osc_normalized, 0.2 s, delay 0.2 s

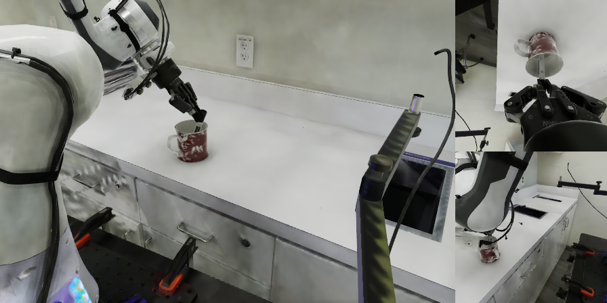R 579 85 128, 17 -57 -80, 95 30 -1, 17. Camera -196 -388 498, 79 39 -47, 44 -90 0

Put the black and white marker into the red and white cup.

[0.004, 0.001, -0.001, 0.003, -0.003, 0.001, 0.17]
